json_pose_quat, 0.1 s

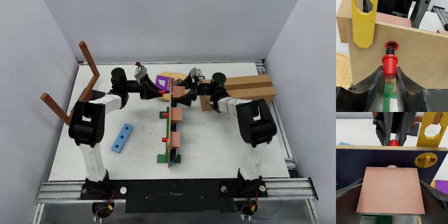R 396 -24 184, 4 100 2, 100 -4 0, 64. L 401 52 186, -2 -100 -2, -97 2 22, 17. Camera -161 5 959, 51 1 -86, -1 -100 -2
{"right": {"position": [0.396, -0.024, 0.184], "rotation": [0.497, -0.504, -0.485, -0.513], "gripper": 0.064}, "left": {"position": [0.401, 0.052, 0.186], "rotation": [0.552, 0.553, -0.452, 0.430], "gripper": 0.017}}

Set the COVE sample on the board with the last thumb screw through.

{"right": {"gripper": 0.023}, "left": {"position": [0.400, 0.050, 0.186], "rotation": [0.553, 0.551, -0.454, 0.428], "gripper": 0.000}}
